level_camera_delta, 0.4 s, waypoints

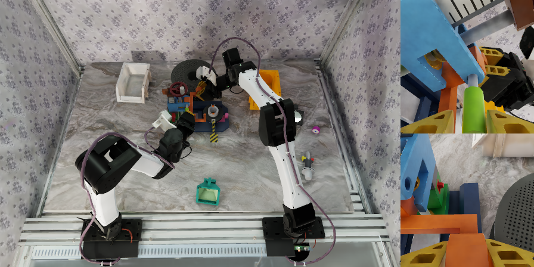R -17 836 662, -85 52 -1, 0 2 100, 20. L -61 817 542, 24 13 96, 47 -88 0, 20. Camera 947, -1 87 49, 100 1 0

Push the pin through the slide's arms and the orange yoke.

R500500500500500500486 L500497500501500500482
